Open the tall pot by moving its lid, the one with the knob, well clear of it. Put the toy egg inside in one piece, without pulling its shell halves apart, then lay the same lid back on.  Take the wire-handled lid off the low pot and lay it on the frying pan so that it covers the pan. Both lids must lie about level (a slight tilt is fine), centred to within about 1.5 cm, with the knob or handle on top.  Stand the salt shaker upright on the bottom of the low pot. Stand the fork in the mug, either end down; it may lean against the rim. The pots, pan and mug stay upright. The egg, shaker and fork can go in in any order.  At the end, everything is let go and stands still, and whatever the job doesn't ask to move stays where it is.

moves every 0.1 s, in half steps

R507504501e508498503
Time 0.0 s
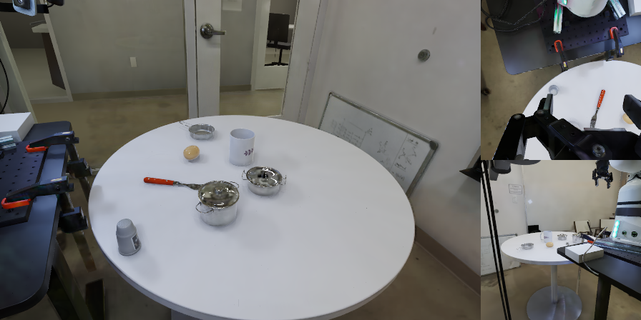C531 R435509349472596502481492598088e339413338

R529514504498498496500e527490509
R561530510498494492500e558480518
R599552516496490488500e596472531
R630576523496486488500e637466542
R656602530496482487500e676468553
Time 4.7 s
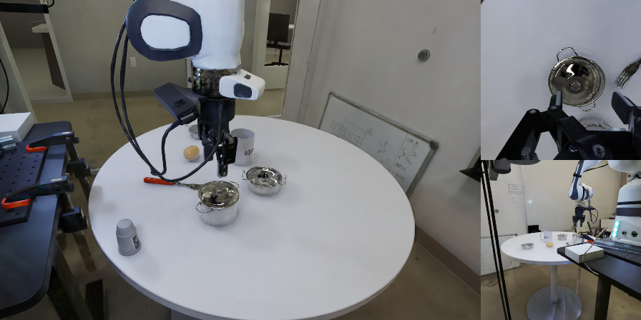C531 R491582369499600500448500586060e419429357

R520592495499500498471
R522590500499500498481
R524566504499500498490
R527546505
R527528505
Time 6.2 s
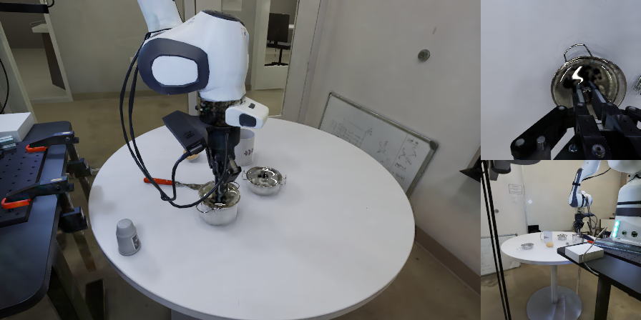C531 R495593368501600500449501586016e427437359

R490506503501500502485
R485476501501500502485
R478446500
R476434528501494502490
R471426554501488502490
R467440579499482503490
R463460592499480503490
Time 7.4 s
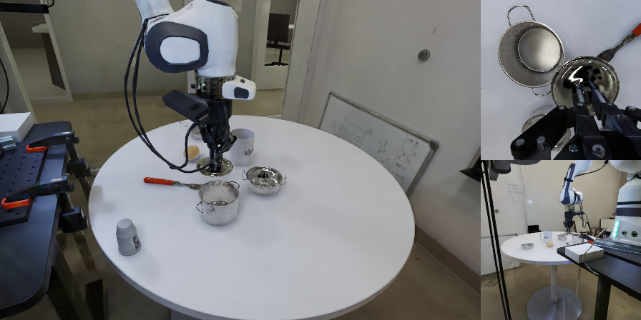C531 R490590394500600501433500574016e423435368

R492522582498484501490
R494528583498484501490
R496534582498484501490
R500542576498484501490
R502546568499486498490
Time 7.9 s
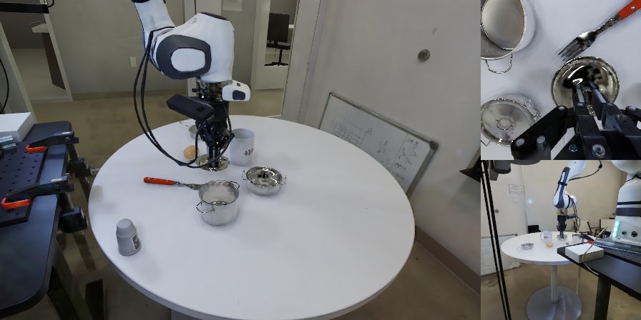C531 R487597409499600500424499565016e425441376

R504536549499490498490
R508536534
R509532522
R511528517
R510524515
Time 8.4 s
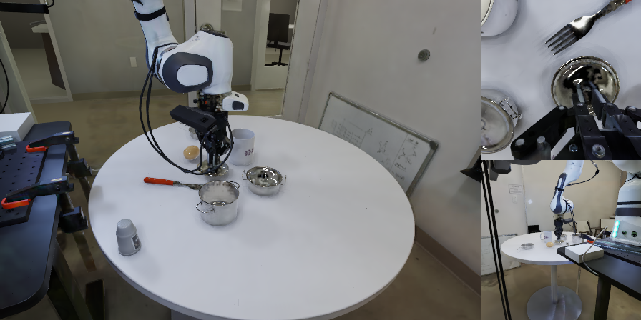C531 R486606415499600500421499562016e428449380

R509518513
R508514512
R509510509
R508508507
R509506505
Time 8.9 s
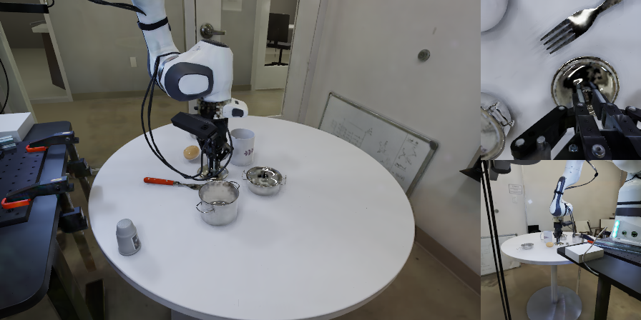C531 R486610416499600500421499562016e430453381

R508504503
R508500503
R505500502
R505500502
R504500500
R504500500
R504500500
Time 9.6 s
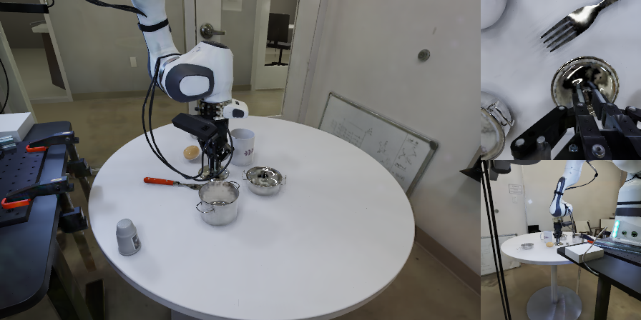C531 R487611416499600500421499562016e430453382

hold
hold
hold
hold
hold
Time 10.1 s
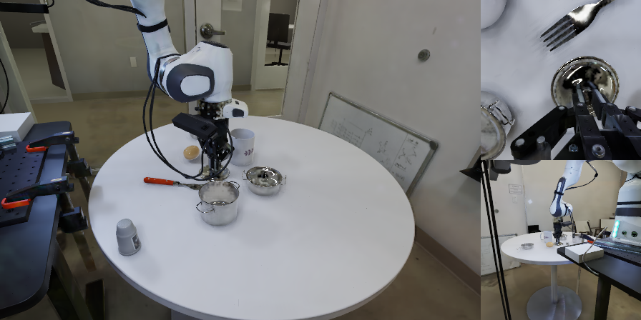C531 R487611416500600500422500562016e430453382

R502498499500502500516
R502494499500500500516
R501494497500500500516
R500490500500500500508
R495462498
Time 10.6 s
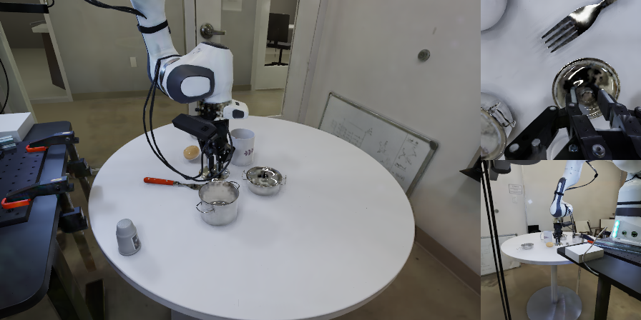C531 R487611416500600499422500563032e430453382

R489436496
R473418513500490500533
R452408528501482502533
R431416541499474503531
R418426547498470505521
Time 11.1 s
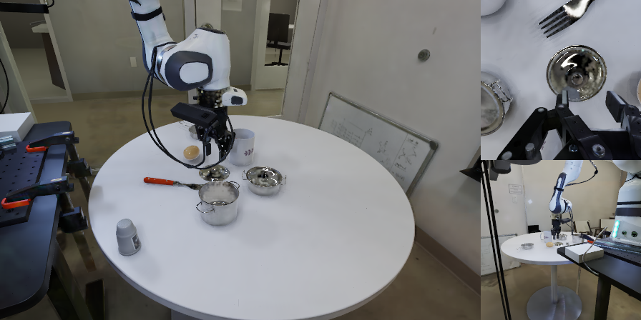C531 R486603421502600501418501558057e427448381

R414440547496466506512
R416448546496464506500
R435456526496472504500
R443460519496474504500
R447462515497476504500
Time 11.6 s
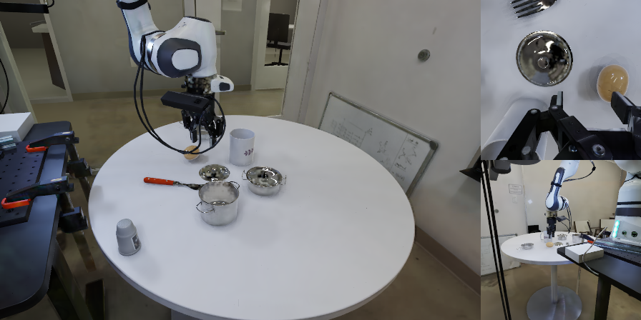C531 R476599431502600501410501544064e423444384

R448462517497476504500
R455464509497480504500
R457468508497484504500
R461472506497488504500
R462474505497490504500
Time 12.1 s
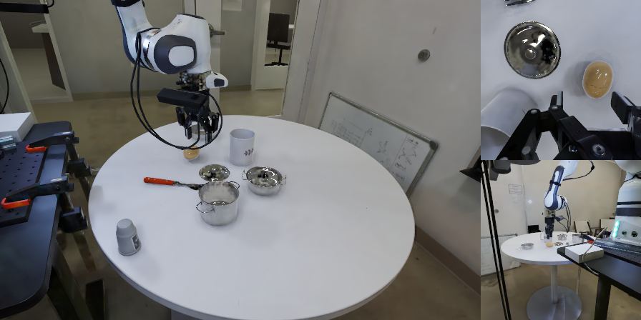C531 R472598434502600501408501538064e421443386

R462474505497490504500
R464474504497490504500
R465476506497490504500
R467476505497492504500
R470476502497492504500
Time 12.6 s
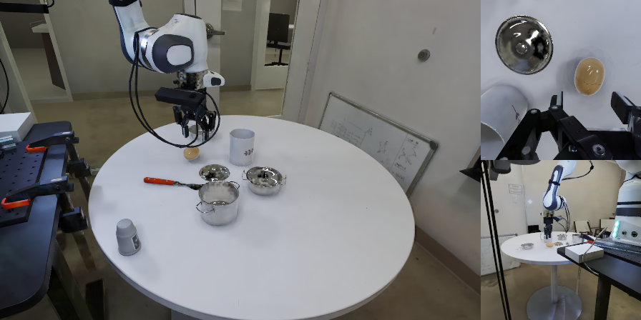C531 R470598437501600501406501535064e420443387

R473476495497494504500
R476476492497494504500
R478476491497496504500
R478476491497496504500
R479476493497496504500
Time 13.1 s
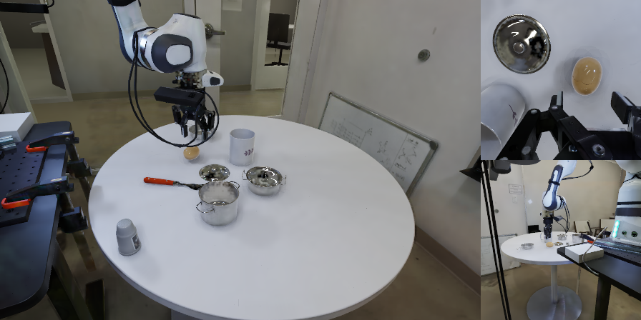C531 R468598438501600501406501535064e420442387

R480476492
R486478494
R491486495
R496494497
hold
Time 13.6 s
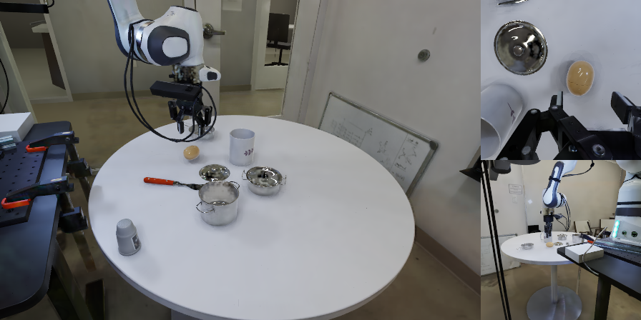C531 R466595436500600499406500533064e418439386

R501506502
R502506504
R502506504
R502506504
R502506504
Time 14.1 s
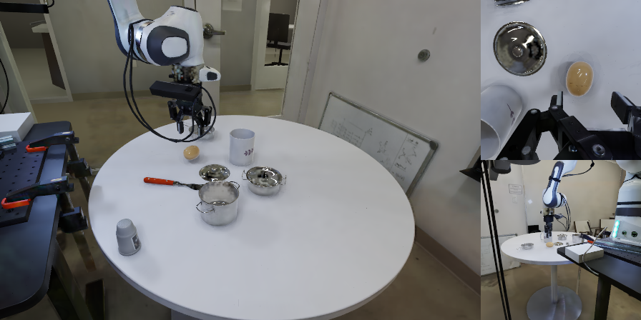C531 R466595436500600500406500533064e418439386

R502506504
R502506504
R504506503
R504504504
R504502504
R505502506
R504502504
R504502504
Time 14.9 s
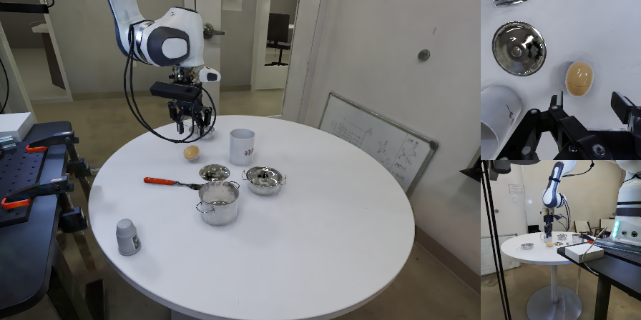C531 R466595436499600500406500533064e418439386

R504500503
hold
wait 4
R498510496500506500500
R499520494500514500500
R498534492500520500500
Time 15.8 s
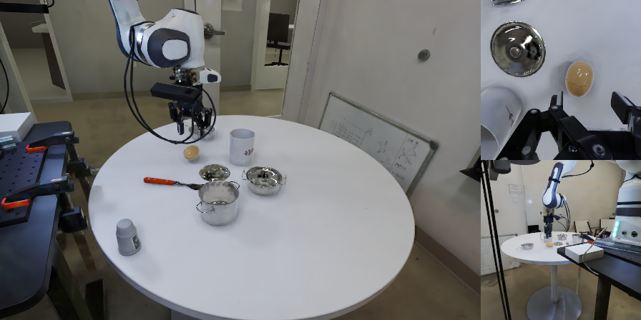C531 R466597436499600500406499535064e419441387

R501542488499524498500
R505554491498520496500
R506560495498514496500
R506560499498510496500
R507560501498508496500
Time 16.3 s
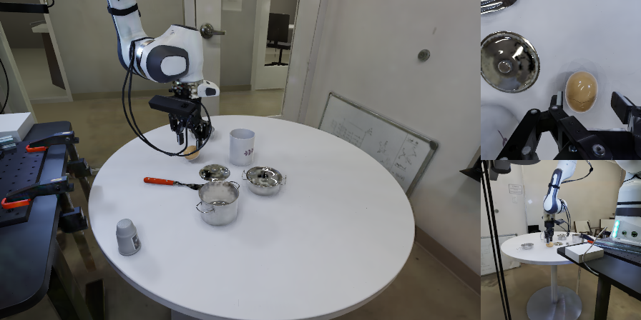C531 R465606435498600500409499542064e421446390

R509542500498506496500
R509524500498506496500
R509510500498506496500
R509500500498506496500
R509498500498506496500
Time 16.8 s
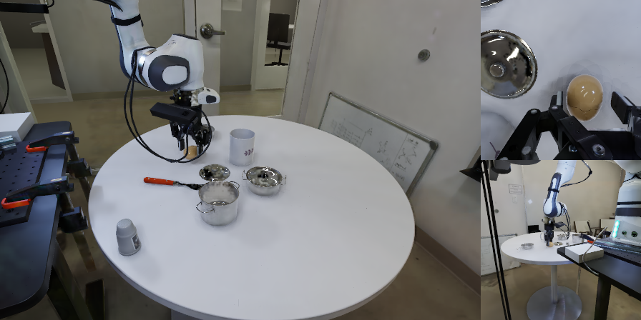C531 R465610436499600500409499542064e423450391

R505498497498506496500
R504498498499504498460
R501500497499502498460
R501500497500500500460
R501500497500500500460
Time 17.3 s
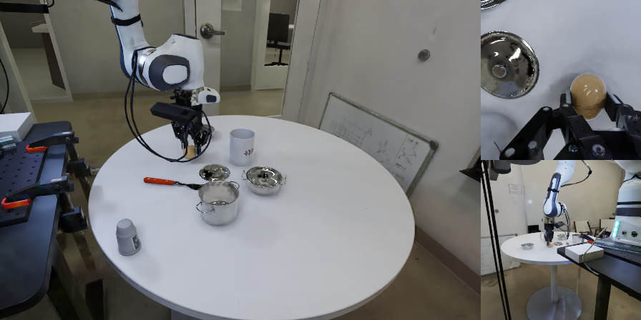C531 R466610436500600500410500545043e422450392

R501500497500500500460
R501500497500500500460
R501500497500500500460
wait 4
R495474494
R489450492
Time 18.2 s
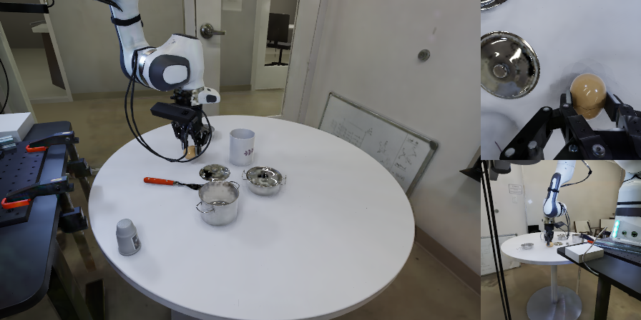C531 R466610435500600500411500545043e422449391

R499424467500510500490
R508404445500522500490
R513408422499530503490
R514420411499534503490
R510436408498536505490
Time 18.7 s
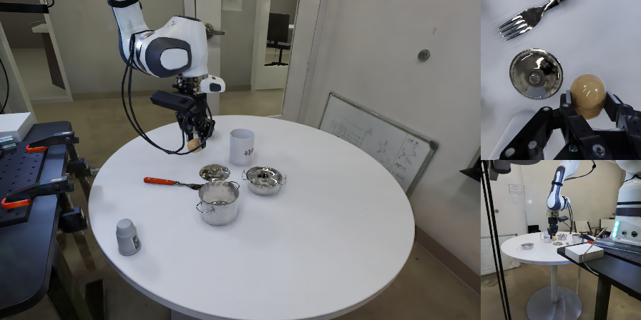C531 R472598426502600500418502557043e420441385

R507450411498538505490
R507458416499538507490
R509460420500538504490
R511462419500538504490
R512462420500538504490
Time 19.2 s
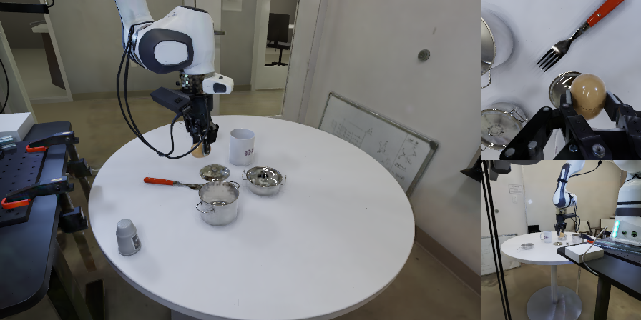C531 R478593410502600500433502575043e420436377

R512460420501538506490
R511460423501538506490
R513460422501540506490
R511462423501540506490
R512462425503538505490
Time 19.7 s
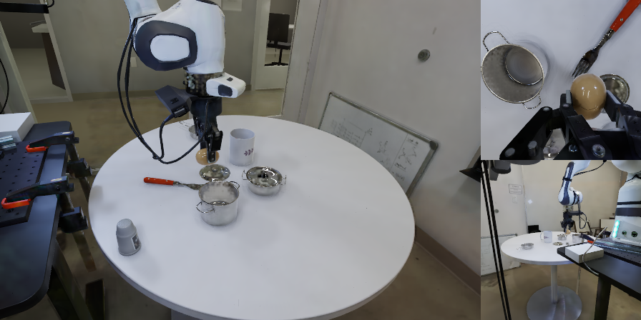C531 R485589394502600499453502588043e420433371

R513462427503538505490
R513464427503538505490
R511466428503538505490
R502472454503526505490
R503478461503520505490
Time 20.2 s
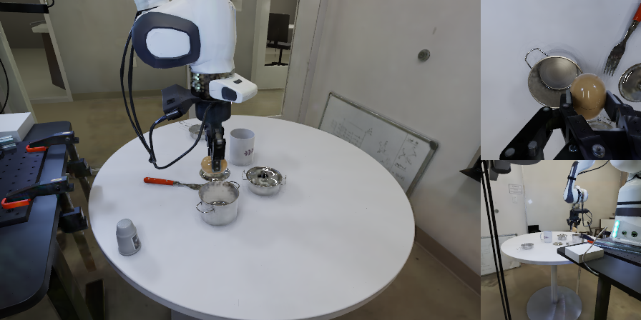C531 R490585380502600499473502596043e419431366

R501482466503516505490
R504486467503516505490
R501486475503512505490
R503492483503508505490
R502498490504504504490
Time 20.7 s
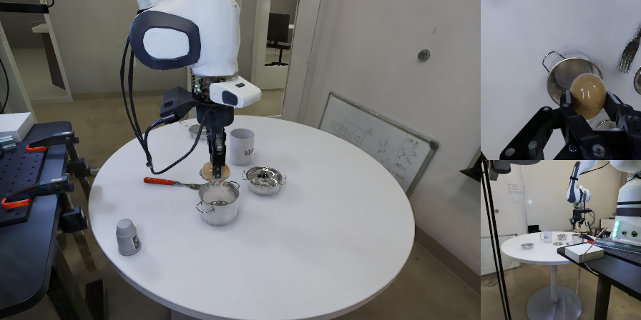C531 R492585373502600498480502598043e420431363

R502504495504502504490
R502508495
R503512496
R505514497
R506516499
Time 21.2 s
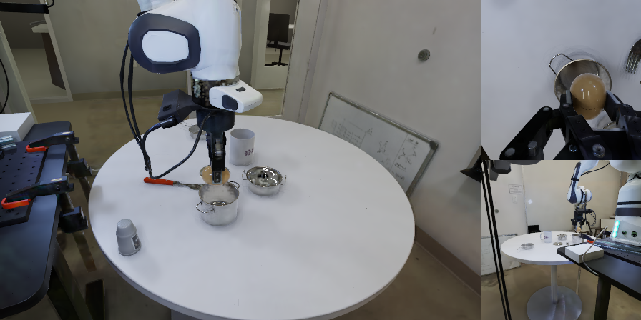C531 R492586370501600498482502598043e420431362

R508512503
R505510506
R505506511
R504504512
R504502512
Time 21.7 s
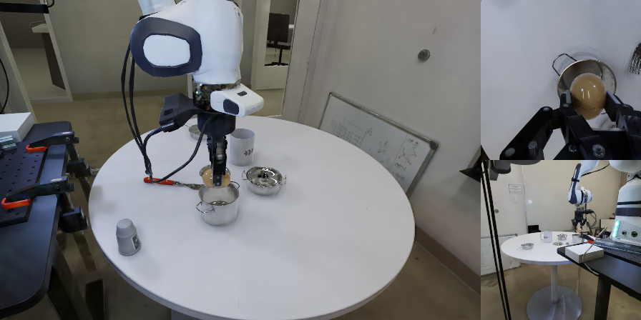C531 R493587369501600498482502598043e422432362

R504502512
R503502510
R501502506
R497502504
R496500502
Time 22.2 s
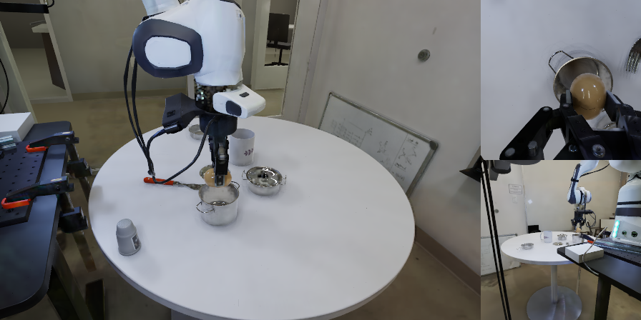C531 R493588370500600500480500598043e422433362

hold
hold
R499518503
R501538506
R501556506
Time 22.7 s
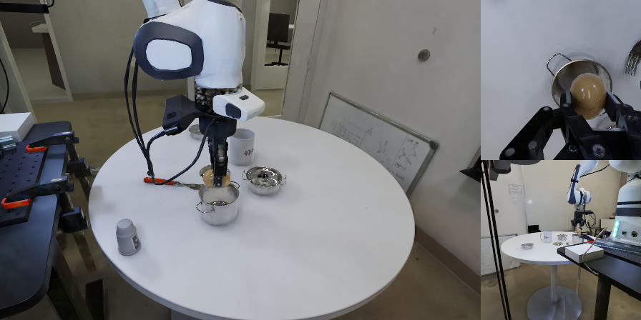C531 R492590371499600500480499598043e423434362

R504566504
R509554500
R511550499
R513542498
R512538501
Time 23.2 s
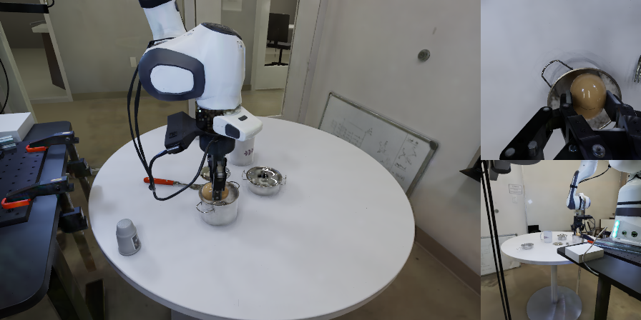C531 R492599371497600500480499598043e428440363

R512530501
R509526500
R509524500
R509522500
R509522500
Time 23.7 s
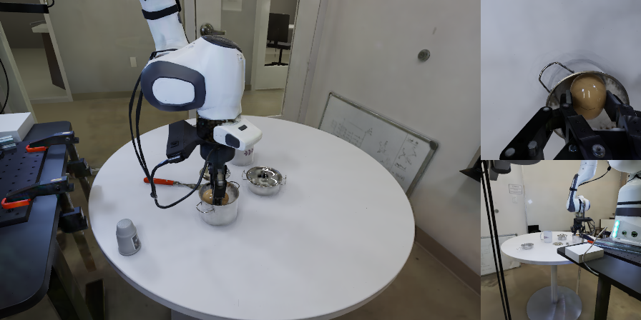C531 R492604371497600500480499598043e431444363

R509522500
R509520500
R508514498
R508508498
R508504498
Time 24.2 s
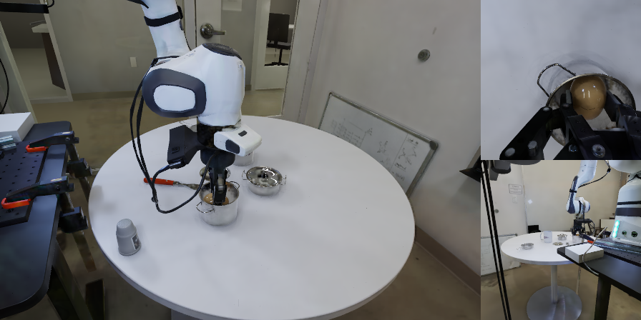C531 R492606371497600500480499598043e432446363

R507502501
R507500501
R504502500
hold
hold
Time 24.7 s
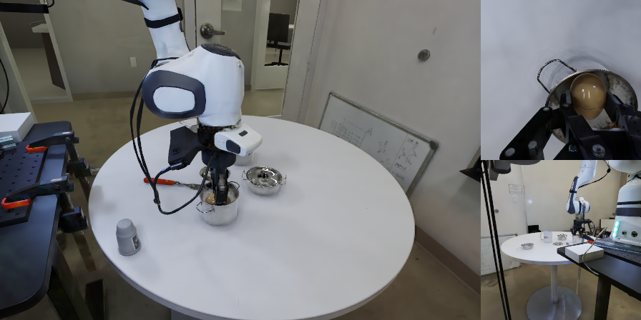C531 R494607371499600500480500598043e433447363

hold
hold
R497498499
R497498499
R497498499
R497498499
R497498499
R497498499
R497498499
R497498499
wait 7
R500494500500500500514
R500492500500500500510
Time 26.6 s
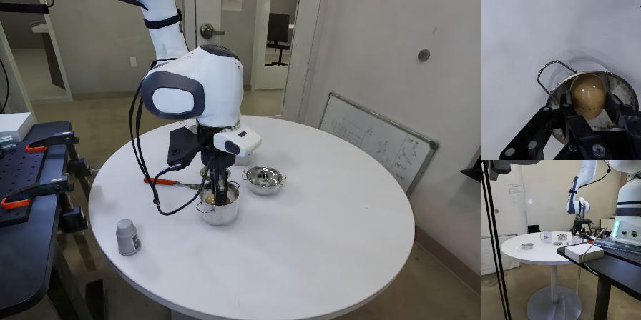C531 R493607371500600500480500598046e433447363

R498490501500500500510
R497490499
R495468498
R490446498
R488422499
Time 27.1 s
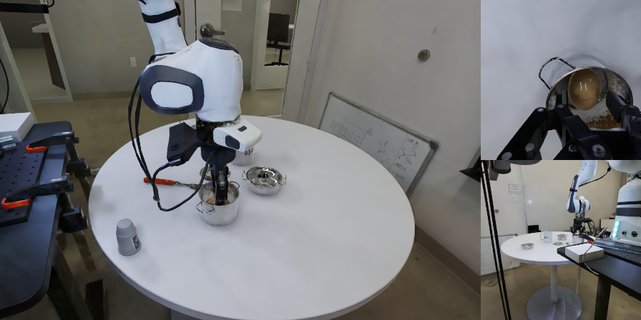C531 R494603371501600501480500598053e431444363

R483404497
R478422524497510504483
R476444550497520504483
R474474573498530505485
R474494587496534506500
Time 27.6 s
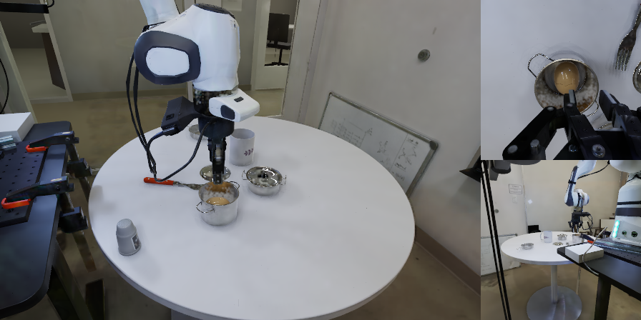C531 R492591377502600502486499599036e424435365

R478504587496536506500
R484508581496538504500
R491510580496538504500
R494512579496538504500
R500516580497538504500
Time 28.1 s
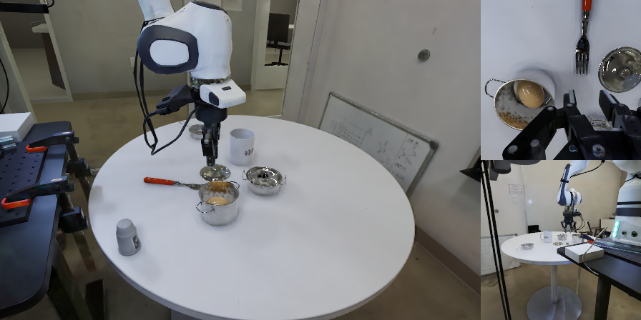C531 R487591395501600502509498600036e420435376

R503520583497538504500
R506520557496528504500
R508522552495526503500
R508522547495526503500
R509522549496526504500
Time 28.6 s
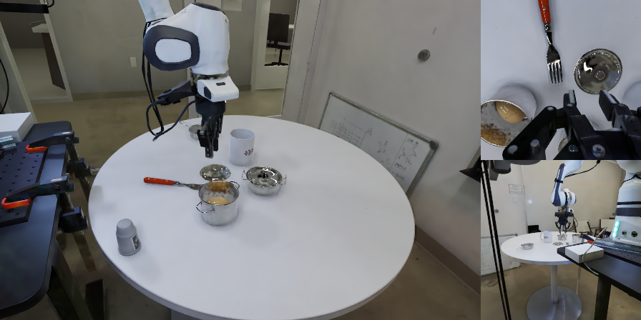C531 R486592407501600502525498597036e418437382

R509520540496520504500
R510524533496514504500
R511526526495510503500
R510526524495508503500
R510526524495506503500
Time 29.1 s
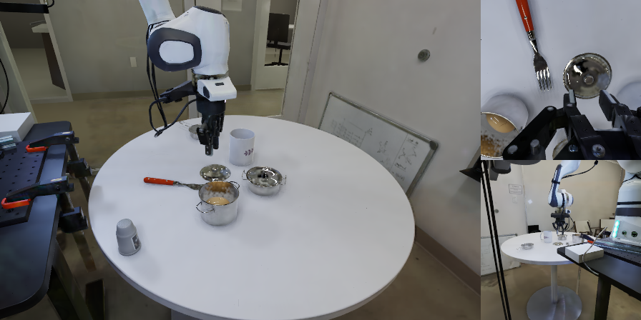C531 R485593412501600501530498595036e418439386

R510524524496506502500
R510524524496506502500
R509524522497506504500
R510522520496506502500
R511520517496504502500
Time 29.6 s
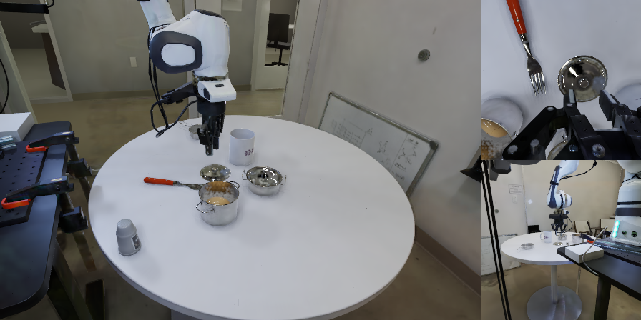C531 R485595414501600501530498595036e418441388

R509518513496504502500
R508516512497504504500
R509514509497506504500
R509514509497506504500
R508514507
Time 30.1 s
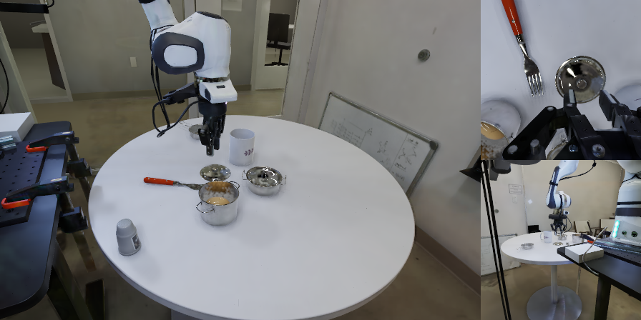C531 R486596416500600501532499595036e419442388

R505510506
R504506503
hold
hold
R498496496
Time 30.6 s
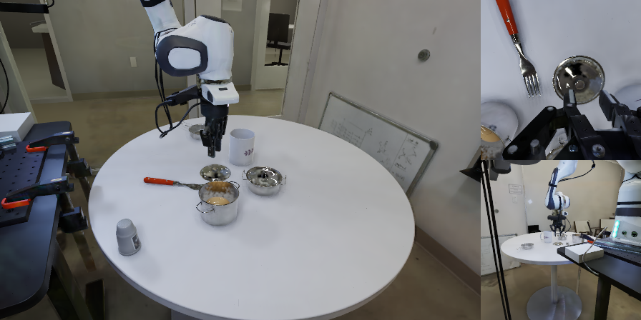C531 R487598416499600500533500594036e419444390

R498496496
R496496497
R497496499
R497496499
R497496499
R497496499
R497496499
R497496499
R497496499
R497496499
R497496499
R496498497
R496498497
R496500497
R496500497
hold
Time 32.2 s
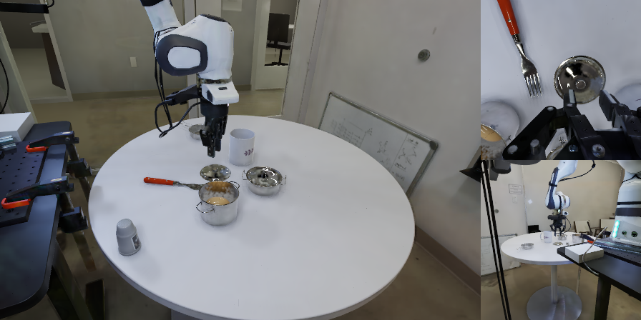C531 R486597416499600500533500594036e419444390

hold
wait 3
R505522502
R510542502
R512562501
R515580504
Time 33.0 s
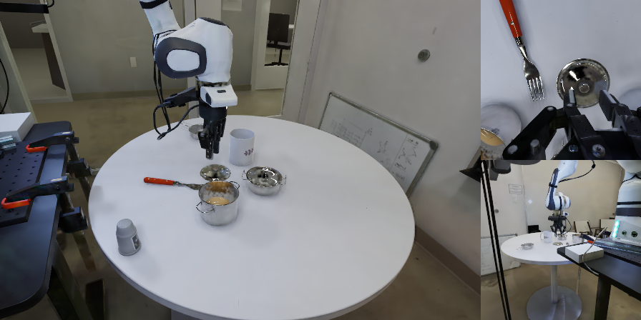C531 R485599415498600499533501594036e419444390

R521586507
R525586510
R524566513
R524546513
R522530514
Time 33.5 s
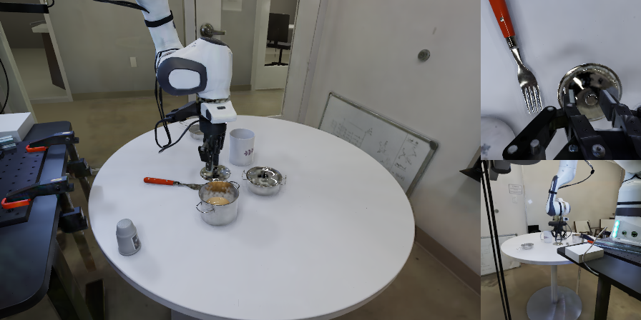C531 R485609415498600498533502594036e424452392

R522520514
R520518513
R515518508
R511516504
R505512502
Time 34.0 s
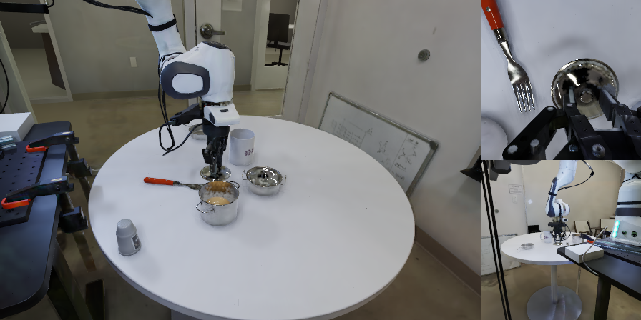C531 R488612416499600500533500595036e425454392

R501506502500500500464
R499500503500500500464
R496498502500500500467
R496496500500500500477
R495498498498500501484
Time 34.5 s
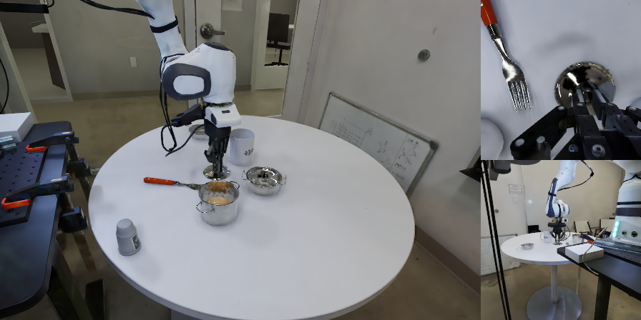C531 R489612417500600501533499595016e426455392

R491500495498500501484
R482478491498500501484
R475456486
R477418471496506502490
R480380459496510502490
